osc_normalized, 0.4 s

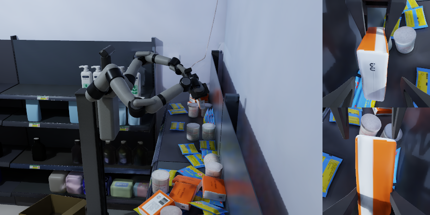R 529 10 214, 4 74 -67, 93 22 31, 30. L 500 82 233, 38 -73 -57, -92 -25 -30, 59. Camera 473 -1756 788, -9 94 -34, 100 9 0

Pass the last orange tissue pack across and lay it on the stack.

[-0.008, 0.022, 0.015, 0.002, 0.007, 0.017, 1.00, 0.009, -0.025, 0.011, -0.004, -0.021, -0.019, 0.63]
